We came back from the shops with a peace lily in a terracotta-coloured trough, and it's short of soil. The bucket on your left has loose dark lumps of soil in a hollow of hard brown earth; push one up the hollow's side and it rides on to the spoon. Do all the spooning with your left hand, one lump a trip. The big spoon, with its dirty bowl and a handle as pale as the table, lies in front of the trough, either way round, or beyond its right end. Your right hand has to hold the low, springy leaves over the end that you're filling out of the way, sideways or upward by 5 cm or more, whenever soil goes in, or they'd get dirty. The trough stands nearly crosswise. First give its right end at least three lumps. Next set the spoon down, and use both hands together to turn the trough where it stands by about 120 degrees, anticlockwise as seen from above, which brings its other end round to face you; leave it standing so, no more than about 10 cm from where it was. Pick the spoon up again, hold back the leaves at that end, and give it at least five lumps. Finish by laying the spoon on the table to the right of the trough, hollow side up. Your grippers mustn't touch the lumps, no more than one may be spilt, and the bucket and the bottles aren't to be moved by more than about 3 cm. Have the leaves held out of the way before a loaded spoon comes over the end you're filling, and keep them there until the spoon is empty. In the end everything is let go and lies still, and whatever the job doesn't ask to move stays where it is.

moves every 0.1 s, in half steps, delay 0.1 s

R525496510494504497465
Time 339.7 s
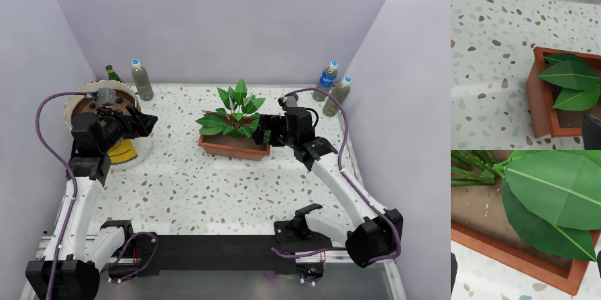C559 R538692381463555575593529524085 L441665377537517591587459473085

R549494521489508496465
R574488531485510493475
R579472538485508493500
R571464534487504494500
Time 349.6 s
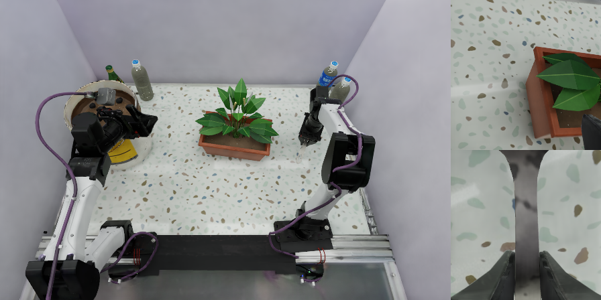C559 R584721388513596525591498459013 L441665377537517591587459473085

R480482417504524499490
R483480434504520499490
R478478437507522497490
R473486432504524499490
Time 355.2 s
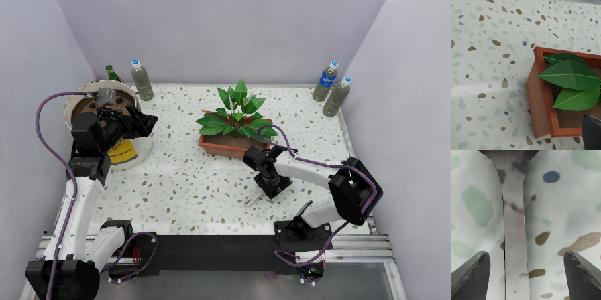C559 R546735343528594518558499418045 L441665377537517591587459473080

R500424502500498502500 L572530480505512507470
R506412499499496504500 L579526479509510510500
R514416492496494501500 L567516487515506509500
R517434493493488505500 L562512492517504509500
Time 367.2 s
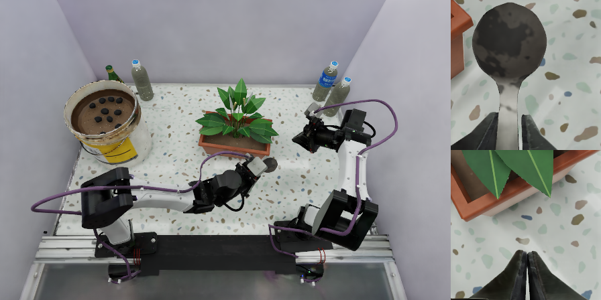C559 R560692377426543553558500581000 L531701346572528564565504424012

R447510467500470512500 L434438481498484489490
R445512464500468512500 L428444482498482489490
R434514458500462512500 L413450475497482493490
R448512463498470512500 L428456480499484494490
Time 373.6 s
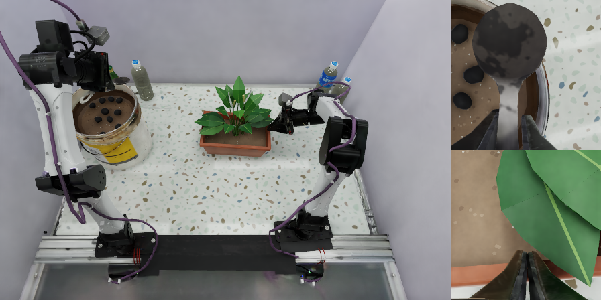C559 R543707398407534510511501599000 L419645391519567572597497477012

L500488500
L500490500
L500492498
L500494498
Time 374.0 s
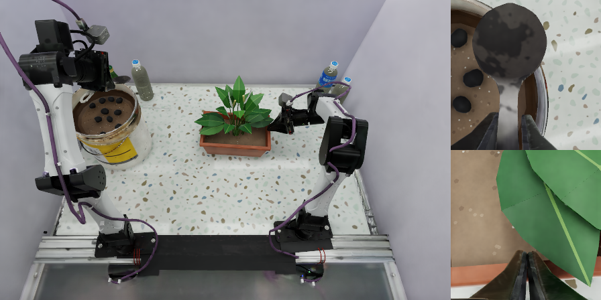C559 R543707398407534510511501599000 L419644391519566573597497477012

hold
L500504500
L500510502
L500510502
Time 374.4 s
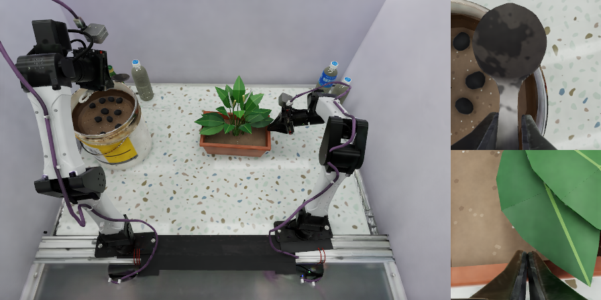C559 R543707398407534510511501599000 L419642390519564574597498477012

L500508502
L500504502
hold
hold
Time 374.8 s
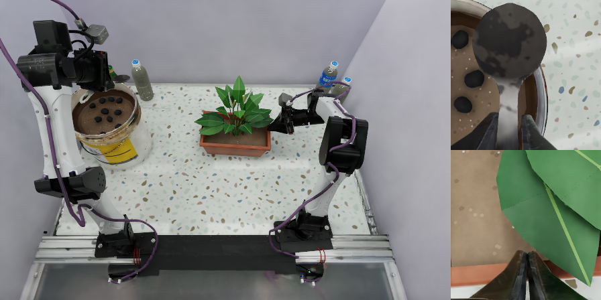C559 R543707398407534510511501599000 L419643390519565574597497477012

R496500510500498500500
R495500517
R497500518
R493504517498496500500
R491504515
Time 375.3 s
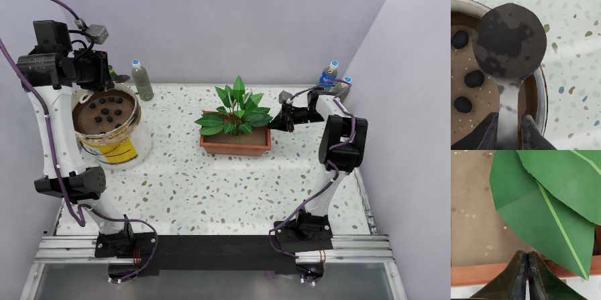C559 R543707400407534510511501599000 L419643390519565574597497477012

R491504517
R491504515
R489504514498496500500
R489504516
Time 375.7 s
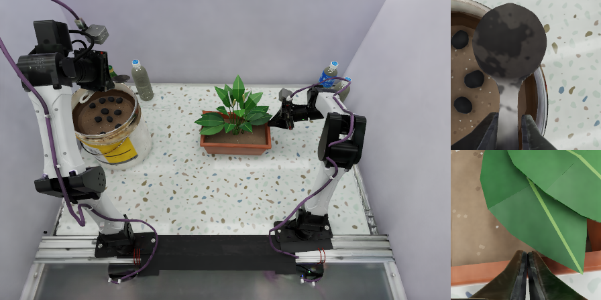C559 R543707403407534510511501599000 L419643391519565574597497477012

R488506510
R489506502
R488504498
R488504498
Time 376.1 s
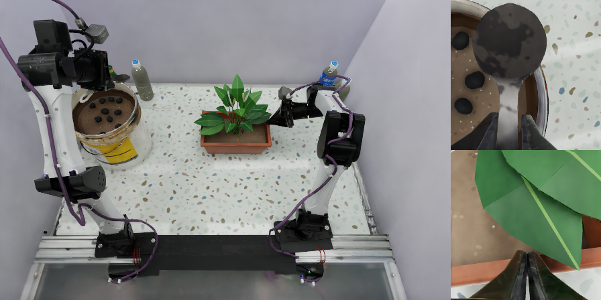C559 R543707405407534510511501599000 L419643391519565574597497477012

R488504498
R488504498
R490504498
R494504499
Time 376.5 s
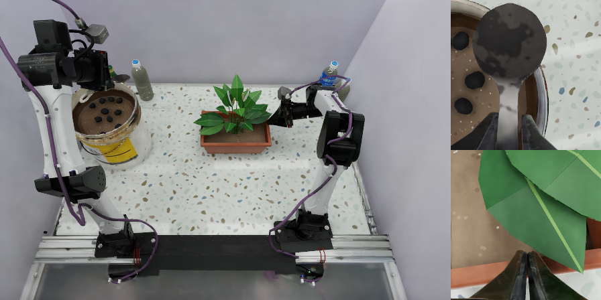C559 R543707405406534509510501600000 L419643391519565574597497477012

hold
hold
hold
hold
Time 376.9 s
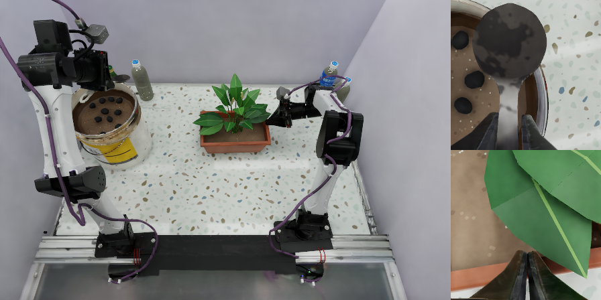C559 R542707405406534508509501600000 L419643391519565573597497477012

R499500508
R495500517
R492500523
R492502523
R492502521
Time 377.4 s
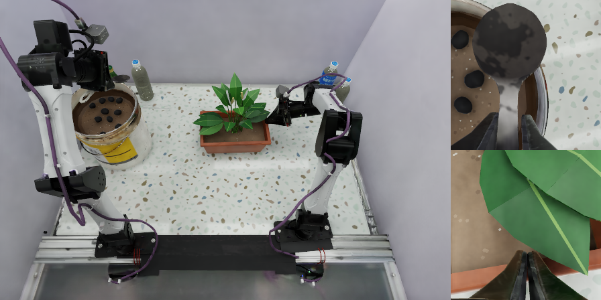C559 R541707407406534508509502600000 L419643391519565573597497477012

R492500521
R494500521
R494500521
R495500517
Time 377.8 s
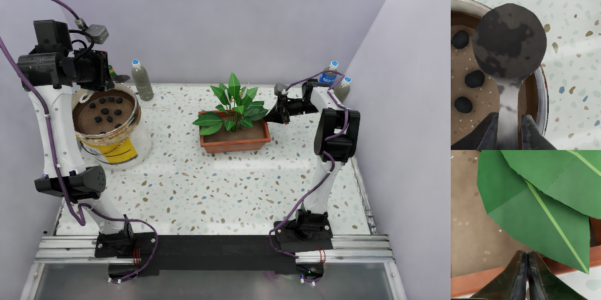C559 R540707409406534507509503600000 L419643391519565573597497477012

R498502512
R499500508
R499500506
R499500506
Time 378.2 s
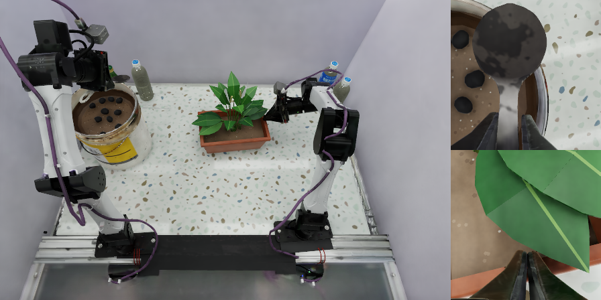C559 R540707410406534507509503600000 L419643391519565573597497477012

R499500506
R499500506
R499500504
hold
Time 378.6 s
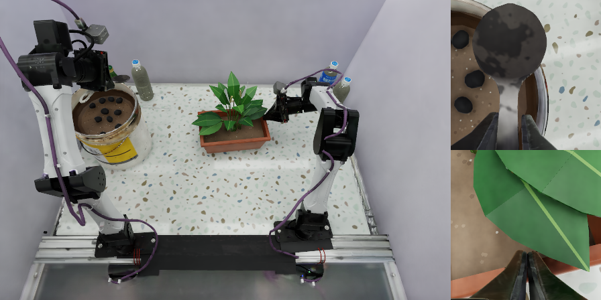C559 R540707411406534508509502600000 L419643391519565573597497477012

hold
hold
hold
R499500496500514500514
R497500491500528500510
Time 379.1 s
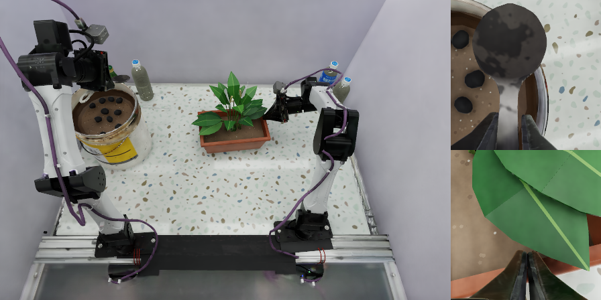C559 R539707411406534508509502600000 L419643391519565573597497477012

R498498489498536500521
R504492503501540496511
R507490528501538496525
R512492539498536498518
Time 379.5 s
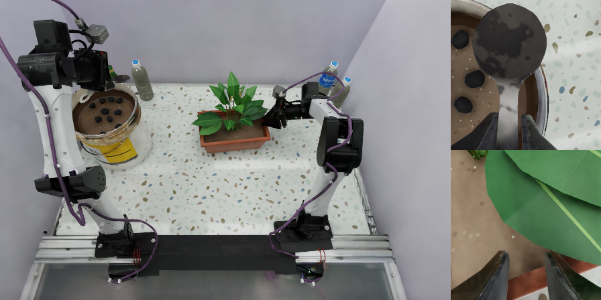C559 R538708408408534520523505597024 L419643391519565573597497477012

R517494541496534499531
R522498538492534501520
R523502530489528502531
R524504528489526502518
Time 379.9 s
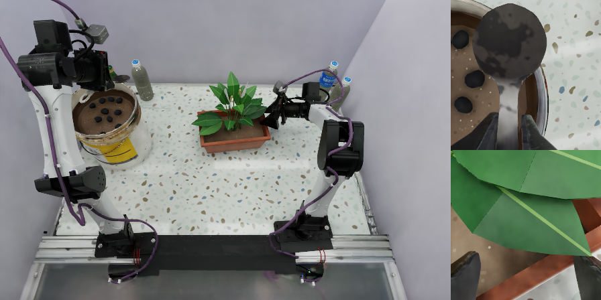C559 R539708413411534531536509593059 L419643391519565573597497477012

R520506528489516502523
R517510531489508502512
R511514530487498502508
R507510530489492502500
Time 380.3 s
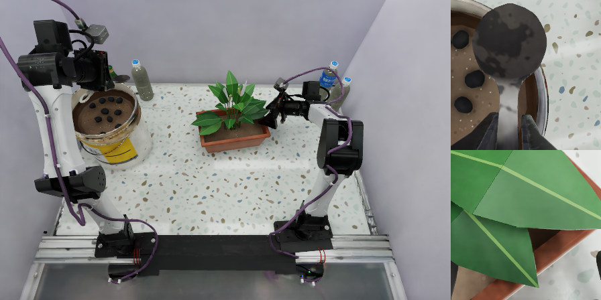C559 R540708417412534534540515590085 L419643391519565573597497477012

R503506517489484502500
R497502506491478503500
R496502499491476503500
R493504491491474505500
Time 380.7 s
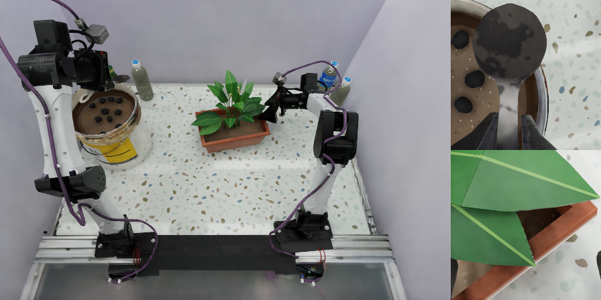C559 R539709423411536527535519592085 L419643391519565573597497477012

R493504483491476505500
R492504478491478505500
R492502474491480505500
R490498476491480507500
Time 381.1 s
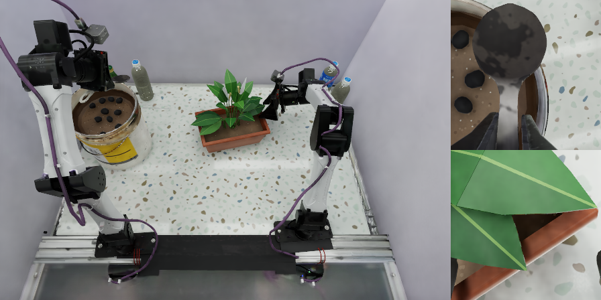C559 R539710424409537517526522594085 L419643391519565573597497477012

R488498478493482507500
R488498478491482507500
R488498476491484507500
R486496477493486507500
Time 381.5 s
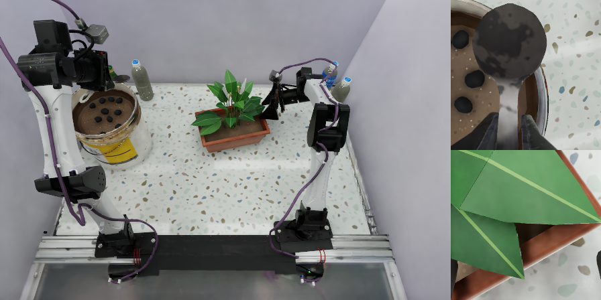C559 R538711423408538509519524595085 L419643391519565573597497477012

R488496476493490507500
R490494478494494509500
R492490486497496508500
R493492491497496508500
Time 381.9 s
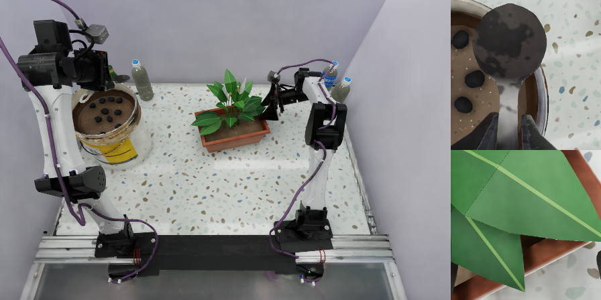C559 R537712422408538504515526595085 L419643391519565573597497477012

R493492491497498508500
R493492491499498508500
R495494491497498508500
R495496491497498506500
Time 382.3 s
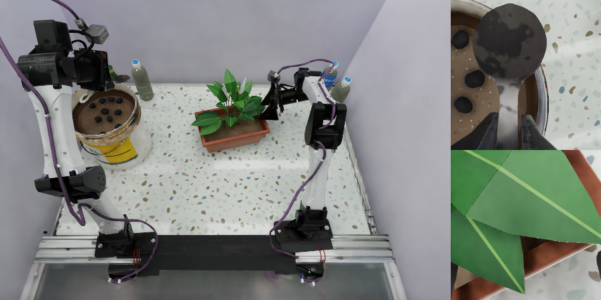C559 R537711422407537504514526596085 L419643391519565573597497477012

R497498493
R499500496
hold
hold
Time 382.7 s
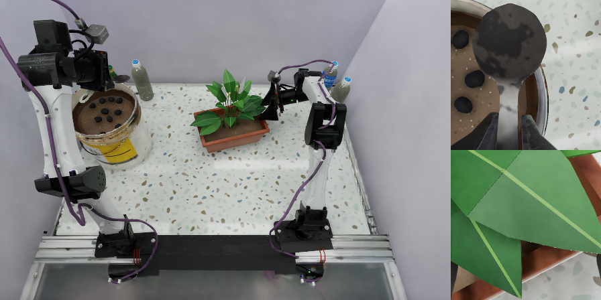C559 R536710421406535503513526596085 L419643391519565573597497477012

hold
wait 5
R522500504504502499500
R542500505506504499500
R557498502511504498495
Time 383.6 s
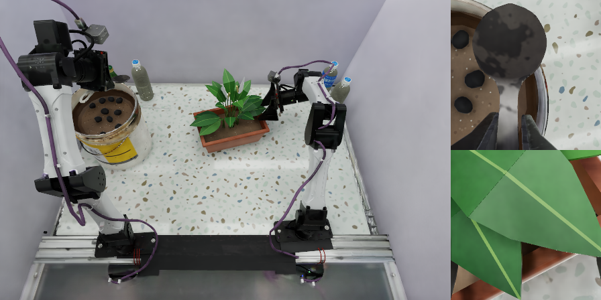C559 R536710420406534502512527596085 L419643391519565573597497477012

R567494499514504498495
R564488493521504497491
R551486484523502498495
R535484463525500496482
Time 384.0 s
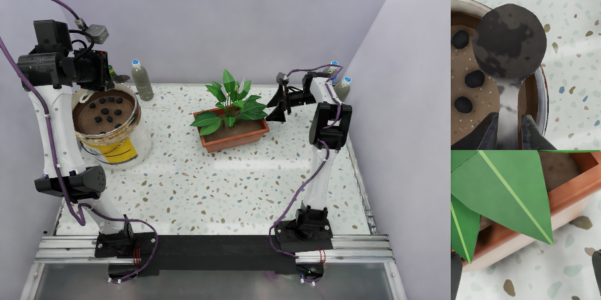C559 R545711420406534506514523596078 L419643391519565573597497477012

R524474445529498495486
R522458433539498495467
R526452431548498492477
R525460435550498492465
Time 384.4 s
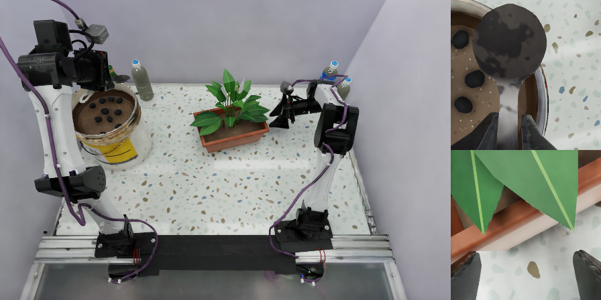C559 R547712410406534507513517598048 L419643391519565573597497477012

R524472441550498492480
R510484451548498492474
R497490457546498492487
R481488466544498489484
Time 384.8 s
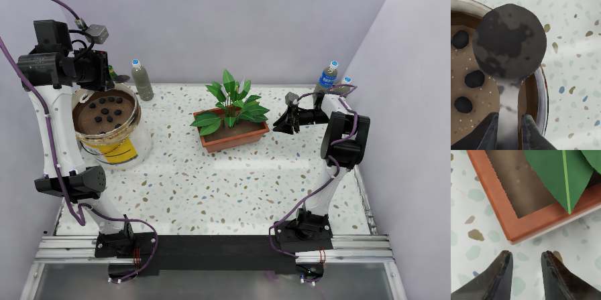C559 R549709399407534512513500599012 L419643391519565573597497477012

R472486475544496489493
R466486494542496491500
R464490506536494492500
R469494525528496493500
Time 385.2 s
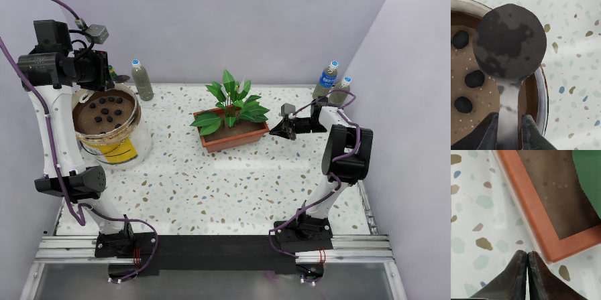C559 R544708394407534515509482598000 L419643391519565573597497477012

R474496534523496494500
R480496543517496495500
R489498551513498494500
R493500564509498495500
